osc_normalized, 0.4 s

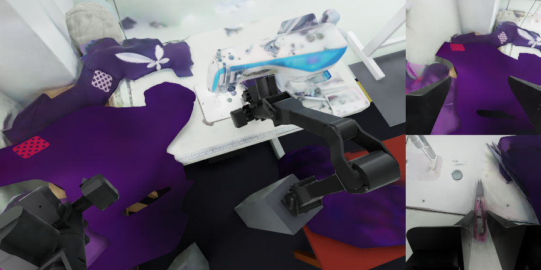R 343 -331 23, 49 -12 -86, -21 -98 1, 15. L 347 239 289, 78 3 -63, 2 -100 -2, 86. Camera 141 41 750, 29 -22 -93, -60 -80 0

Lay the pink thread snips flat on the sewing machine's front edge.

[0.003, -0.007, -0.010, 0.000, 0.000, 0.000, 1.00, 0.000, 0.000, 0.000, 0.000, 0.000, 0.000, -1.00]
